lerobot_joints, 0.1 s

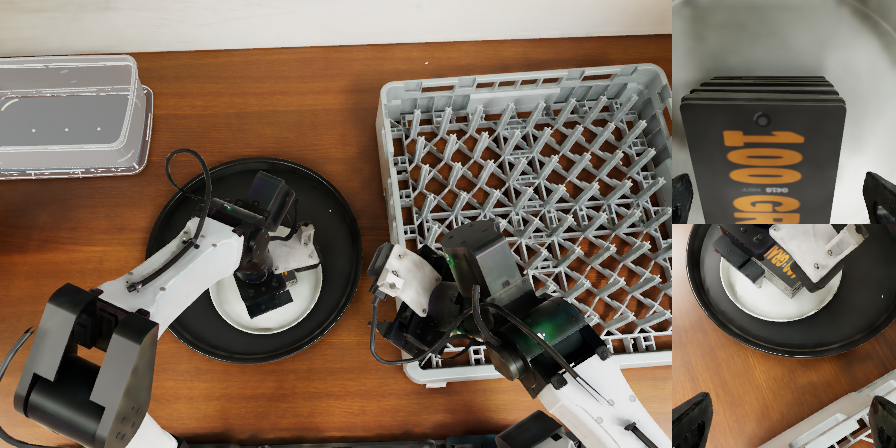R joints 27 56 47 -45 -23 -28, 201 -69 191, 30 60 -74, 89 -46 0, 78. L joints -24 102 61 -47 -1 43, 278 120 35, 4 -1 -100, -93 -36 -3, 85. Camera 23 -7 900, 37 1 -93, -3 -100 -2
{"right_j1.pos": 27.5, "right_j2.pos": 56.3, "right_j3.pos": 47.2, "right_j4.pos": -44.9, "right_j5.pos": -22.6, "right_j6.pos": -27.5, "right_grip.pos": 84, "left_j1.pos": -24.4, "left_j2.pos": 101.5, "left_j3.pos": 60.6, "left_j4.pos": -46.6, "left_j5.pos": -1.2, "left_j6.pos": 43.2, "left_grip.pos": 92}

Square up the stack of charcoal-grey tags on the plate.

{"right_j1.pos": 27.5, "right_j2.pos": 56.3, "right_j3.pos": 47.2, "right_j4.pos": -44.9, "right_j5.pos": -22.6, "right_j6.pos": -27.5, "right_grip.pos": 84, "left_j1.pos": -23.5, "left_j2.pos": 89.9, "left_j3.pos": 61.7, "left_j4.pos": -49.3, "left_j5.pos": -0.7, "left_j6.pos": 36.8, "left_grip.pos": 92}
